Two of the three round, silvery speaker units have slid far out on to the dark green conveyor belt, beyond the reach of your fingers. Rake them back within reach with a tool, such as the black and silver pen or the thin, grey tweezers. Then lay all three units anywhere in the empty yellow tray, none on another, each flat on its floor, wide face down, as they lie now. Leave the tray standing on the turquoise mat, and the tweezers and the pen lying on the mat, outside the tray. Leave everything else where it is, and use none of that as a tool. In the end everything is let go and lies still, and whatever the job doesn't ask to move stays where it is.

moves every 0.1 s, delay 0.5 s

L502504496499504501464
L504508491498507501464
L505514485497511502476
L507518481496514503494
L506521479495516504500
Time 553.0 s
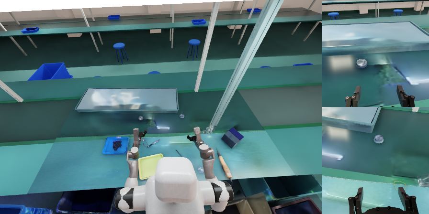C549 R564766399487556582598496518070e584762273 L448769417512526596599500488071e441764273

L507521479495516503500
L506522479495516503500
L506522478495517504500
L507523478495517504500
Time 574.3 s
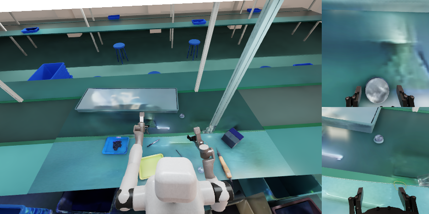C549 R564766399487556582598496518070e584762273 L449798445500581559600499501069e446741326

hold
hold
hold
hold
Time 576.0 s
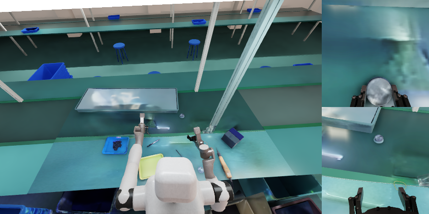C549 R564766399487556582598496518070e584762273 L449802445500581559600500501049e445740326

L512494469501506500490
L512502465500506500490e484521471
L513501466500506500490e477515472
L512501465500507502490
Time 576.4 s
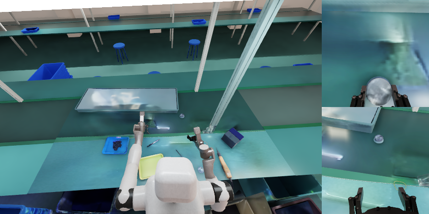C549 R564766399487556582598496518070e584762273 L451793443501582558600500499049e444742324

L512502465500507502490
L506502478500504502490
L507502478500504501490
L511501471500506500490e480502480
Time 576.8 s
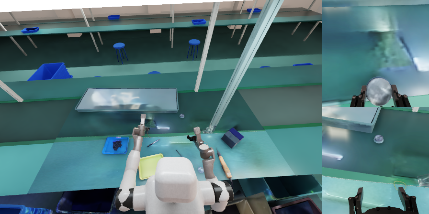C549 R564766399487556582598496518070e584762273 L455789432506581558600498493049e440749316

L512502465500507501490
L506502478500504501490
L509502478500504500490
L512501471500505501490e481497483
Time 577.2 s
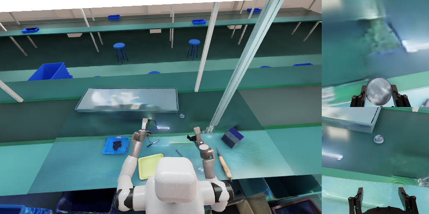C549 R564766399487556582598496518070e584762273 L460789419510581558599499484049e430752307

L514502465499507501490e477496480
L506502478500505501490
L508502478500504501490
L512501471500505501490
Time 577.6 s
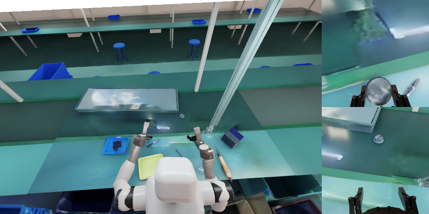C549 R564766399487556582598496518070e584762273 L463789410514581557597499477049e425753300

L516502464499507500490e477490483
L508502477499504500490e475486493
L505502478500504502490
L510499473501506501490
